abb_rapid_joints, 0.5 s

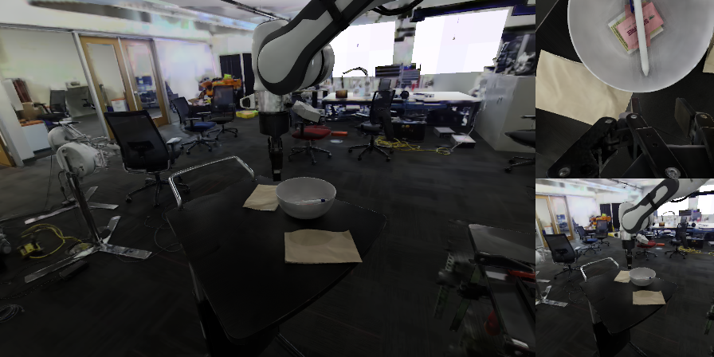R joints -3 33 -7 -94 3 128 -40, 678 -108 129, 0 -2 -100, -47 88 -2, 40. Camera 417 452 401, 41 -81 -42, -90 -44 -5
MoveAbsJ [-3.2,33.4,-6.7,-94.4,3.2,128.4,-39.7], vmax, fine, tool0;
g_MoveTo 40.2;

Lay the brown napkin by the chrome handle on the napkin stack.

MoveAbsJ [-3.0,53.3,-8.3,-72.6,8.0,126.1,-22.6], vmax, fine, tool0;
g_MoveTo 40.1;
